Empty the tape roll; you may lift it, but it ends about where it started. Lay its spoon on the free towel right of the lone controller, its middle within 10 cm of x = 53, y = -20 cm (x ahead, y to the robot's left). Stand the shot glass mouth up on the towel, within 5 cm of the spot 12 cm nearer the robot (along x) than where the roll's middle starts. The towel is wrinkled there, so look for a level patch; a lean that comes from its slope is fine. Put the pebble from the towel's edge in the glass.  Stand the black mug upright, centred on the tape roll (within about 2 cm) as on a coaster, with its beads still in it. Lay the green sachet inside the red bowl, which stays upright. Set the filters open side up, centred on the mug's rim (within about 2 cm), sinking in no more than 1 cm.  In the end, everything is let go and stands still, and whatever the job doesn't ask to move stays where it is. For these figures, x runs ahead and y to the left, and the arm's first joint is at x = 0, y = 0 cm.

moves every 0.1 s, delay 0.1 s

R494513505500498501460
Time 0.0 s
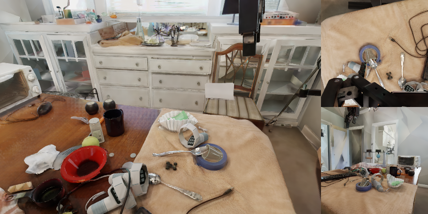C530 R547522344521598498452509413088e647456313

R488526510499496501460
R487530512499495502460
R485538516499493501460
R485540519500493502467
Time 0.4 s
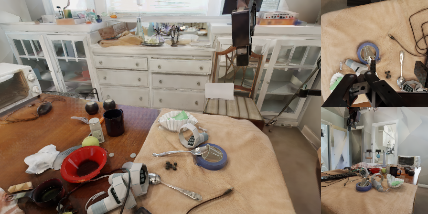C530 R544528345520598497454507412057e645456314

R484542521500492502477
R483544521500492503488
R483544522500491503500
R483544522500491503500
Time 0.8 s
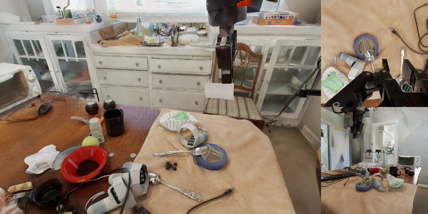C530 R538540350518598497460505409029e640457317

R484543523500491502500
R483543523500491502500
R483543523500492502500
R482543522501492503500
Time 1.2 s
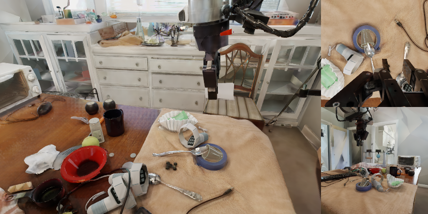C530 R533553355517599498467503406029e633458321

R482543522501491503500
R483543522500491503500
R483543522500491502500
R483543523500491502500
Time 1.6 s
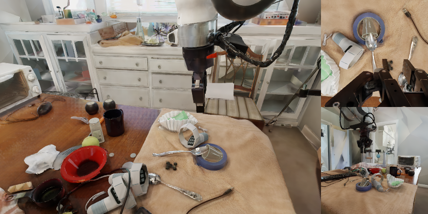C530 R528564359514599498473502404029e627460325

R482543523500491502500
R482543521500492503500
R482542520500492503500
R483539518501493502500
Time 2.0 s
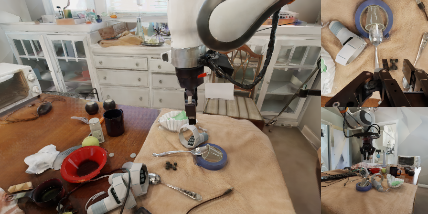C530 R523579364512599498481500402029e619464330

R486530516501494502500
R488525513501496501500
R491520511501497501500
R493517510
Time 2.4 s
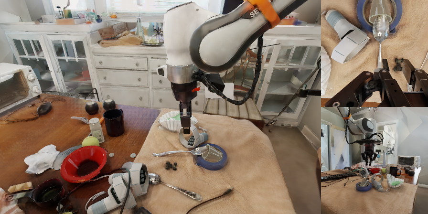C530 R521590367511599498486500401029e613467333

R494515509
R495512509
R496511509
R496509509
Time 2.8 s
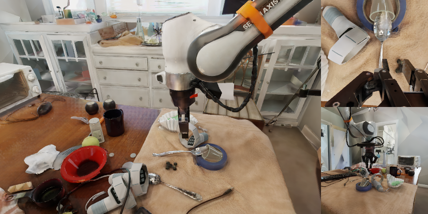C530 R520595367511599498486500401029e611469335

R496509508
R496509508
R496507508
R497504508
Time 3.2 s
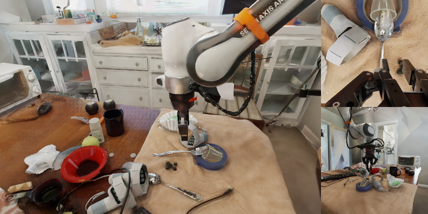C530 R520597368511599498486499401029e609470336

R497501508
R497500508
R497499507
R497499507
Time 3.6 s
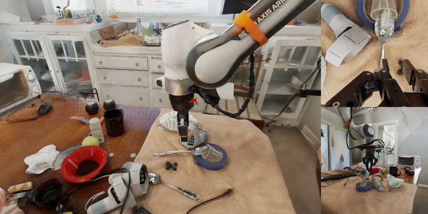C530 R519598368511599498486500401029e609471336

R498500506
R498500504
R499501502
hold
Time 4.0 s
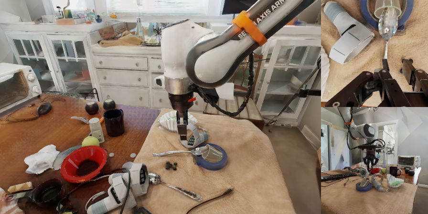C530 R519598370511599499487501401029e609471336

hold
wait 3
R499514501
R499527502
R499533503
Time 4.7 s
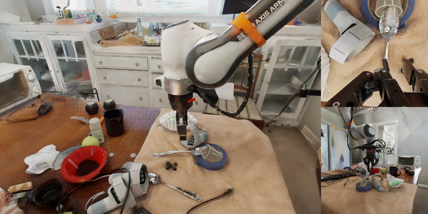C530 R518599370510599499488501401029e608472337

R500536503
R500532502
R499526502
R499518501
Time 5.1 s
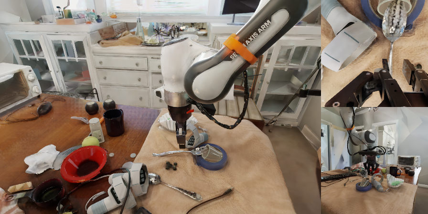C530 R519609370511599499488500401029e604475339

R499513501
R499511501
R499510501
R499510501
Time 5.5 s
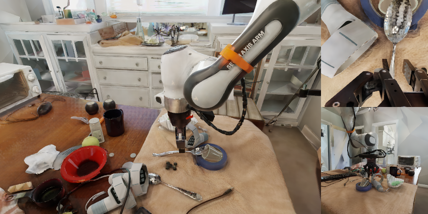C530 R518614371511599499489500401029e602478341

R500510500
R500510500
R500509500
R500506500
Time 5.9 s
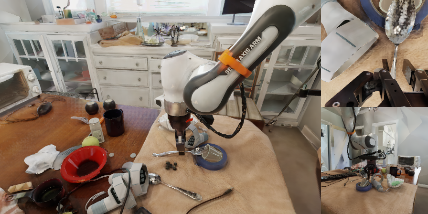C530 R518617371511599499489500401029e601479341

R499503501
R499501501
hold
R500500500501503500470
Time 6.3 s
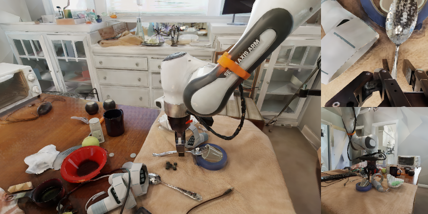C530 R518618371510599499489500401029e600479342

R500500500501503500470
R501500500501502500475
R501501499500502500485
R501501499500501500492
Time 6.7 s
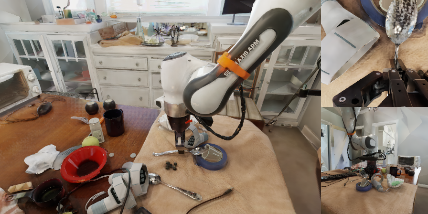C530 R518618371510599499487500401007e600479342

R501500499500501500492
R501500499500500500493
R501500498
R501500498
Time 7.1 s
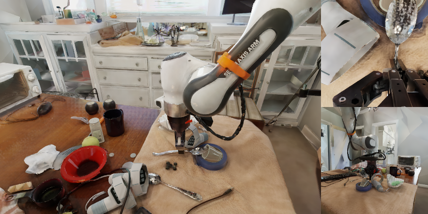C530 R518618371510599499487500401007e600479341

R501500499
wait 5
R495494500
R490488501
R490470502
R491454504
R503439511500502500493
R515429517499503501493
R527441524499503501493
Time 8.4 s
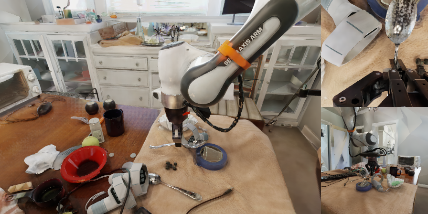C530 R515609373509600501486502401007e603477340

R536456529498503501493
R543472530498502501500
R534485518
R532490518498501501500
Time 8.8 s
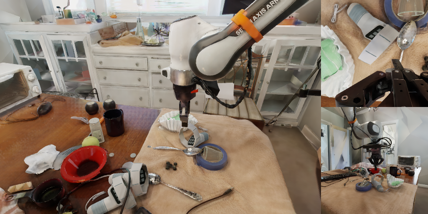C530 R523596384507600502482503402000e611470339

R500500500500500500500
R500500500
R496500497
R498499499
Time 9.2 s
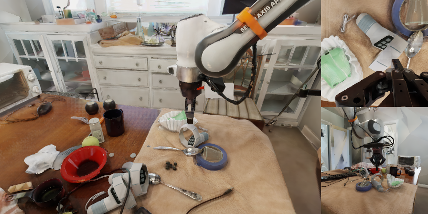C530 R527596386507600502481503402000e613469339

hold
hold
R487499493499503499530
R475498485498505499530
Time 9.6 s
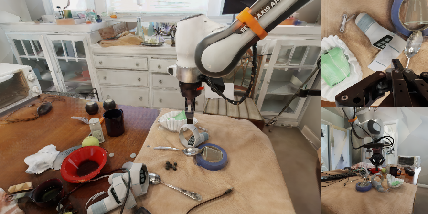C530 R527596386507600502481503402002e613469339

R465501479497508498526
R461504477496508497516
R464506479496508496506
R470506484496507497500
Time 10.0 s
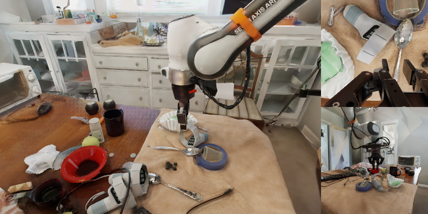C530 R519596381508600501475503403030e610471338

R479510490496505497500
R486511493496503498500
R491512495497502498500
R492510496497502498500
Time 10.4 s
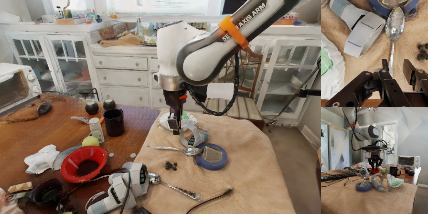C530 R514600378509600500471502404030e605475339

R492508495497502499500
R491507496
R491507496
R490508496
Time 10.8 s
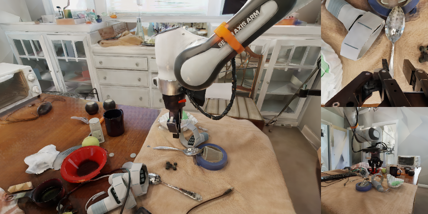C530 R514603378510599499471502404030e603476340

R490505496
R491503496
R491501497
R492499497
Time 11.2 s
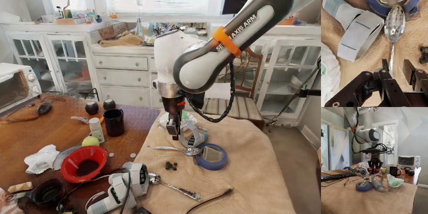C530 R514605377511599498470502404030e602477341

R492498497
R492498497
R493499497
R496500498
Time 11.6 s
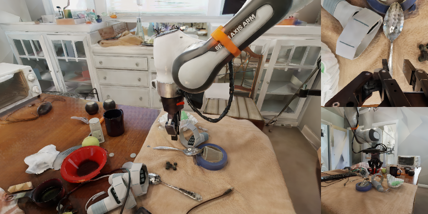C530 R512605377510599498470501405030e602478341

hold
hold
R502499500
R503499500
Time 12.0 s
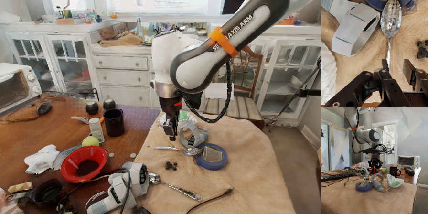C530 R511605376509600497470500405030e601478341

R502498500
R502499500
hold
hold
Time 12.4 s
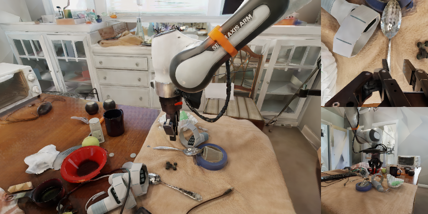C530 R512605377510599497469500405030e601479341

hold
R502512500
R503521500501499500500
R503523500
R502526501
R500525502
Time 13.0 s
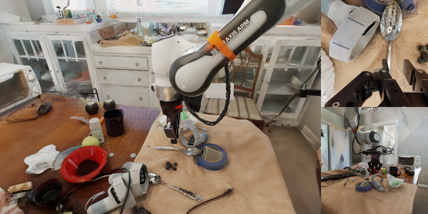C530 R512609376512599496469499405030e600480342

R500523503
R500518504
R500516505503499501500
R500513505503499501500
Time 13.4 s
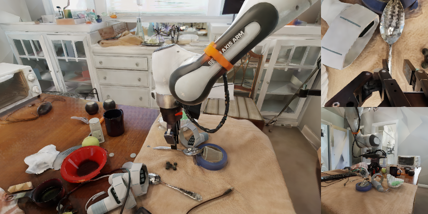C530 R513614375512599495469499405030e598482343

R499513506503499502500
R499513506503499502500
R499514507503499502500
R500513506503499501500
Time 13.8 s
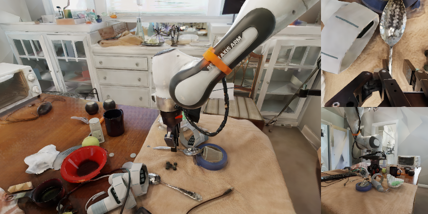C530 R513617375512599495469498405030e597484344

R499510506503499501500
R499507507503499501500
R498504507504499502500
R498503507504499502500
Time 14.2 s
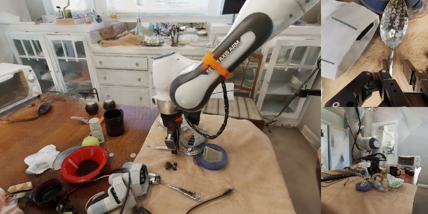C530 R513619375512599494469498405030e596485344

R498503507504499502470
R499503507504499501470
R500503506503499501474
R501503503502499500485
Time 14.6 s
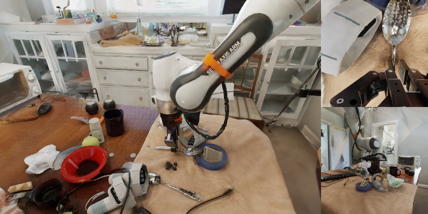C530 R512619376511599496470499405011e596485344

R501502501501499500493
R502502500501500500493
R502502499500500500493
R503501499
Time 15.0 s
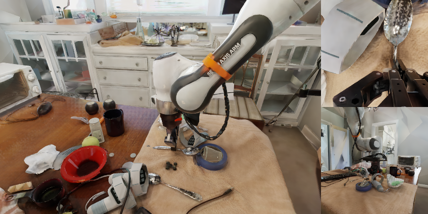C530 R512620377510599497470501405007e596485344

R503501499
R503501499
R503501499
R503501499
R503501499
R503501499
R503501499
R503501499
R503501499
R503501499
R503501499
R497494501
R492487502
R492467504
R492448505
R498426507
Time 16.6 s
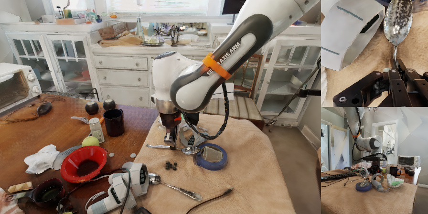C530 R511618377510600498470501405007e597484344

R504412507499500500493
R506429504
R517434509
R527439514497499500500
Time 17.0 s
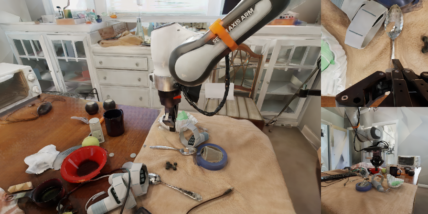C530 R511598381509600500469503405000e603477341

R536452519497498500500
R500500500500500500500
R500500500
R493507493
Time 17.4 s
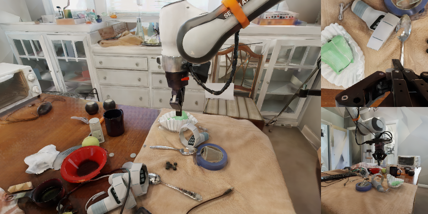C530 R516589387509600501468504405000e609472340

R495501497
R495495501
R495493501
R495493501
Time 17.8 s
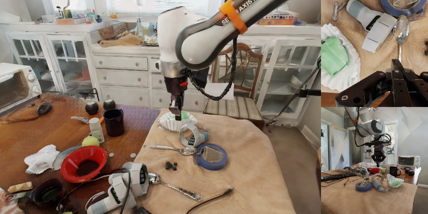C530 R516591385510600501469504405000e607473340

R488505494500498504528
R482517487500497507528
R482521484499496507524
R485533482498496505514
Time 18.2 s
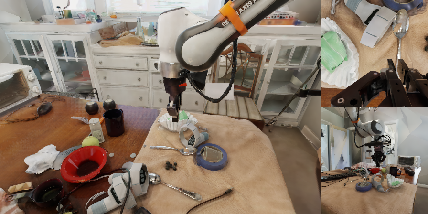C530 R513593384506600502470504405018e607474340

R488536484498497504500
R489536486498497504500
R490532488498498504500
R493527491498498503500
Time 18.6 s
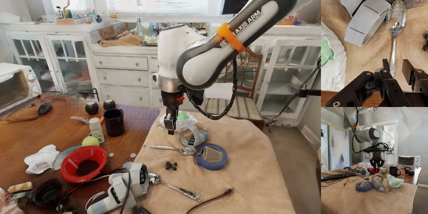C530 R510603381502600502472502404028e604476341

R495521494
R496516495
R497513496
R497511496
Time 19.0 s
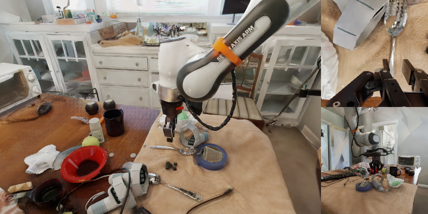C530 R509610380500600501472501404028e601479343

R497511497
R498511497
R498511497
R498508498
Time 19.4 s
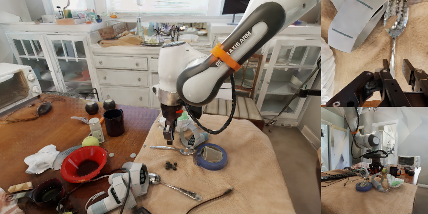C530 R508613379500600501472501404028e600480343

R498505498
R498502498
R498501499
R498501499
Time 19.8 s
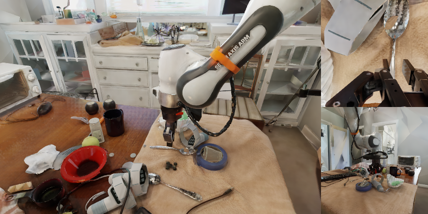C530 R508614379500600501472501404028e599481344

R498501499
R498501499
R498501499
R498500499
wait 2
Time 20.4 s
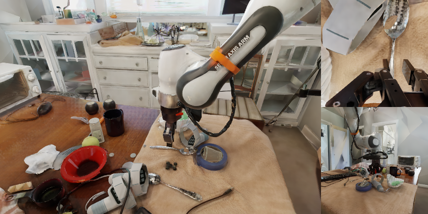C530 R508614379500600500473500404028e599481344

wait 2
R500503501
R501506500
R502509500
R502510500
R501508500
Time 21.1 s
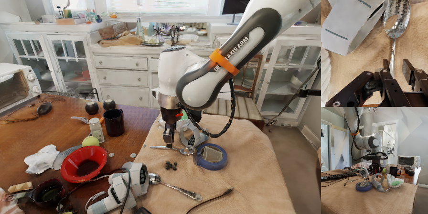C530 R508616379500600500473500404028e599482344

R501508500
R501508500500501500500
R501507500
R501508500
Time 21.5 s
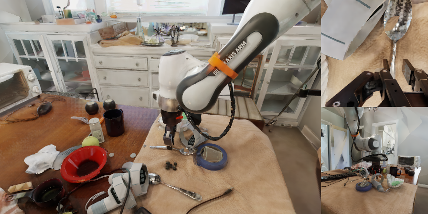C530 R508618378499600500473500404028e598483345

R501509501
R501507501
R501507501
R501508502
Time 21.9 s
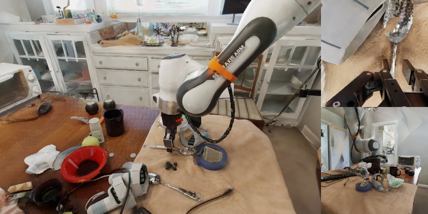C530 R508620378499600500473499404028e597484345

R501506502
R501506502
R501506502
R501506502
R500500500500500500500
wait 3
R500500500500500500472
R500500500500500500472
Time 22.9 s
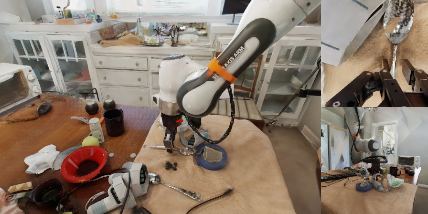C530 R508621378499600500473499404025e597484345

R500500500500500500476
R500500500500500500487
R500499500500500500492
R500499500500500500492
